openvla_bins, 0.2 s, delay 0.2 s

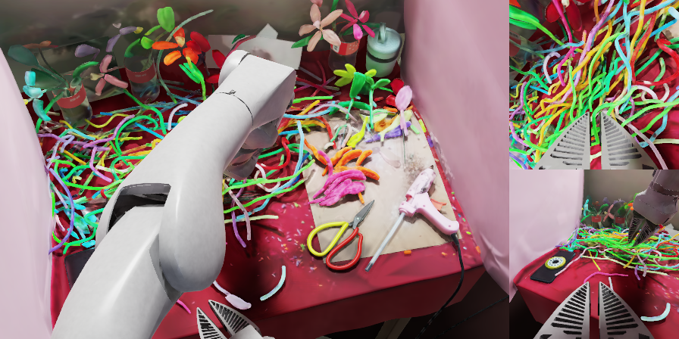R -72 227 1001, -50 -39 77, 82 -49 29, 14. L -81 1 1155, -27 25 93, 88 46 13, 16. Camera 1053, 0 -51 -86

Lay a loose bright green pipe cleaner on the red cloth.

128 128 128 128 128 128 31 128 128 128 128 128 129 0
